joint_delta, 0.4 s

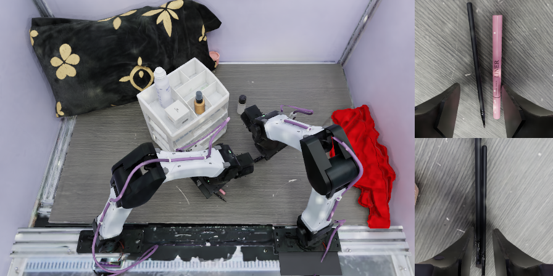R joints 26 102 61 -47 31 87, 300 -219 23, 24 -44 -87, -88 -48 0, 23. L joints -66 120 85 -66 -24 -112, 176 -6 22, 29 32 -90, 69 -72 -3, 49. Camera -174 -10 966, 49 1 -87, -1 -100 -1

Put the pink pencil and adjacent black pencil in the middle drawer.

R500500500500500500499 L500504497521485503501
